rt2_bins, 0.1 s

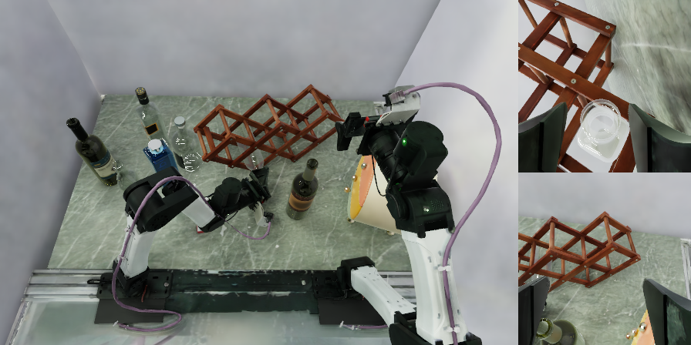R 267 -257 421, 98 17 -11, 17 -99 0, 87. L 332 -62 66, 57 -78 -26, -6 27 -96, 57. Camera -191 -10 947, 52 -4 -85, 0 -100 4

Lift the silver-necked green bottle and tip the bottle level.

0 128 128 128 128 128 128 0 128 128 128 128 128 128 84
